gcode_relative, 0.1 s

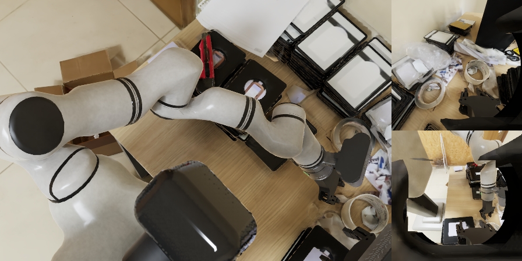R 256 -191 203, -2 47 -88, 100 5 0, 61. L 390 -136 38, 23 -50 -84, -91 -42 0, 33. Camera 40 -37 1011, 21 22 -95, 73 -69 0

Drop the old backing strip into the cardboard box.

T1 G91 G1 X0.0 Y0.0 Z0.0 A0.0 B0.0 C0.0 S61.8
T2 G91 G1 X1.6 Y-1.5 Z-1.6 A0.0 B0.0 C0.0 S32.6
